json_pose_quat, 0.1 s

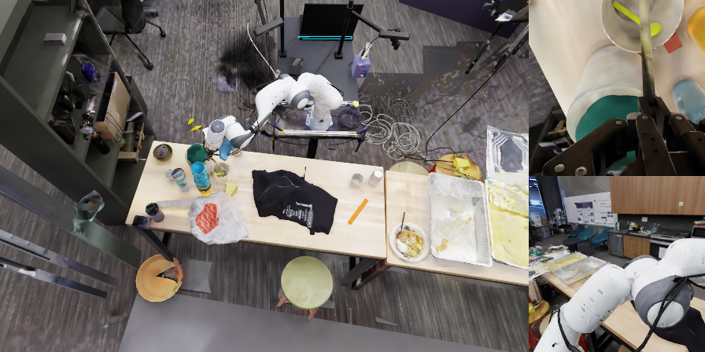R 411 -683 237, -8 -24 -97, 94 -34 1, 11. Camera 1412 -373 1897, -47 0 -88, 0 100 0
{"arm": {"position": [0.411, -0.683, 0.237], "rotation": [0.077, 0.811, 0.571, -0.103], "gripper": 0.011}}

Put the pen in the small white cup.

{"arm": {"position": [0.410, -0.677, 0.296], "rotation": [0.070, 0.804, 0.582, -0.097], "gripper": 0.000}}
